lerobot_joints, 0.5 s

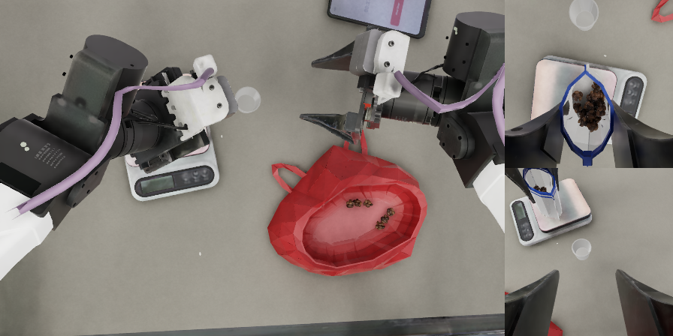R joints 5 108 76 -20 -64 -50, 418 -128 141, 19 92 -35, 98 -20 1, 68. L joints -28 108 81 -31 23 31, 372 51 97, 24 -58 -78, -92 -40 2, 46. Camera 302 0 706, 2 -9 -100, 2 -100 9
{"right_j1.pos": 4.9, "right_j2.pos": 107.8, "right_j3.pos": 75.7, "right_j4.pos": -19.6, "right_j5.pos": -63.6, "right_j6.pos": -50.3, "right_grip.pos": 75, "left_j1.pos": -28.2, "left_j2.pos": 107.8, "left_j3.pos": 80.5, "left_j4.pos": -30.6, "left_j5.pos": 23.2, "left_j6.pos": 31.1, "left_grip.pos": 50}

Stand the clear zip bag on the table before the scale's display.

{"right_j1.pos": 4.9, "right_j2.pos": 107.8, "right_j3.pos": 75.6, "right_j4.pos": -19.6, "right_j5.pos": -63.6, "right_j6.pos": -50.3, "right_grip.pos": 75, "left_j1.pos": -34.5, "left_j2.pos": 94.6, "left_j3.pos": 64.1, "left_j4.pos": -25.6, "left_j5.pos": 22.4, "left_j6.pos": 31.3, "left_grip.pos": 43}
